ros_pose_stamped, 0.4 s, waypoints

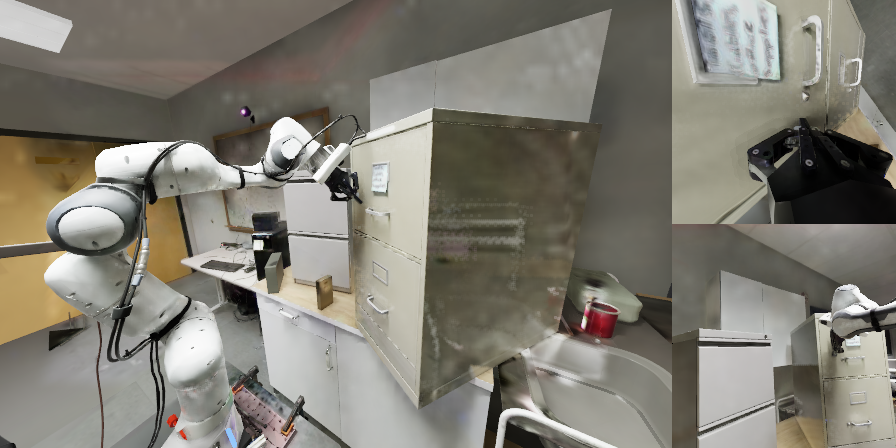R 483 -218 559, 50 -49 -71, -54 47 -70, 0. Camera -173 -558 651, 81 54 -23, 55 -84 -5
pose: {position: {x: 0.4829, y: -0.2183, z: 0.5595}, orientation: {x: -0.376, y: 0.845, z: -0.353, w: 0.140}}
gripper: {position: 0.0000}

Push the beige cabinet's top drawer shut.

pose: {position: {x: 0.4932, y: -0.2269, z: 0.5598}, orientation: {x: -0.380, y: 0.842, z: -0.355, w: 0.140}}
